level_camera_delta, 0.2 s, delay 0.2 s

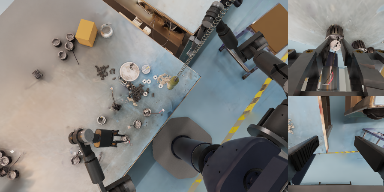R 303 1261 433, 5 100 -3, 66 -1 75, 74. L -108 1315 -59, 55 83 -5, 9 -1 100, 24. Camera 1376, 1 99 14, 100 -1 0

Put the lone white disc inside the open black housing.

R501500502 L501501499499500499515
